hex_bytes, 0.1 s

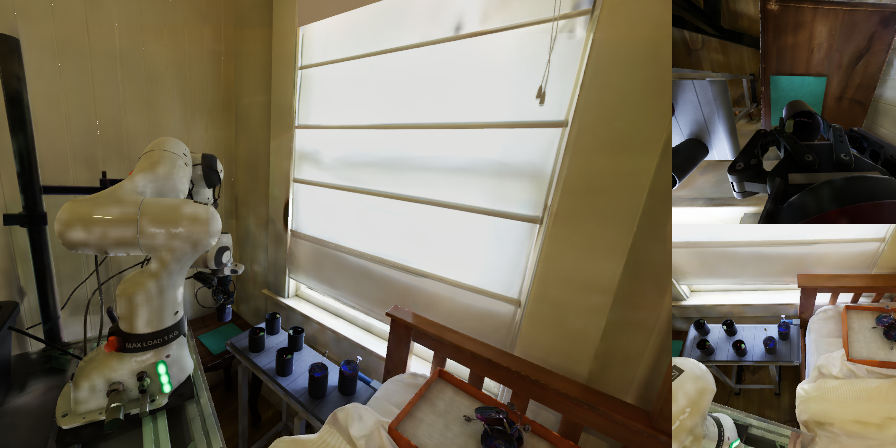R -452 668 1098, 2 100 -1, -78 2 62, 62. Camera 556, 2 22 97, 100 -7 0

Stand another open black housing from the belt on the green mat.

8027FB8A6800800800C1A
